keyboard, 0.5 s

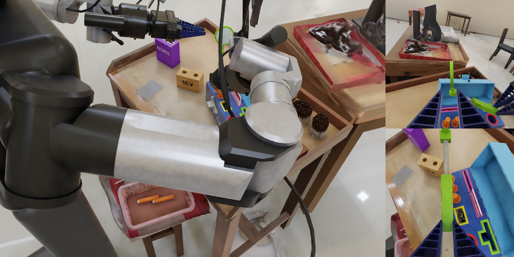R 87 672 674, -20 75 63, 98 18 9, 16. L 23 581 808, 98 17 10, 14 -23 -96, 24. Camera 853, 0 79 62, 100 0 0

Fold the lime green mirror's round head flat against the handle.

R> s1 x16 L> d8 f1 s2
